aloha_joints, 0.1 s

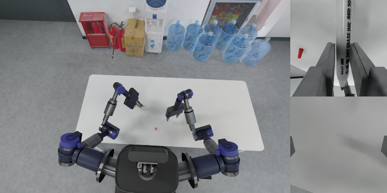R joints 132 -85 -96 -87 23 136 5, 395 -204 68, -18 5 -98, 44 -89 -13, 90. L joints 44 101 -84 -81 -37 112 -121, 477 79 113, -15 -57 -81, 97 -26 0, 14. Camera -95 7 1405, 46 3 -89, 5 -100 0
[0.771, 1.769, -1.469, -1.410, -0.638, 1.961, -2.118, 0.16, 2.312, -1.480, -1.675, -1.524, 0.398, 2.375, 0.090, 0.99]

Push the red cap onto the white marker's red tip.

[0.771, 1.769, -1.469, -1.410, -0.638, 1.961, -2.118, 0.00, 2.418, -1.609, -1.883, -1.378, 0.449, 2.356, 0.156, 0.99]
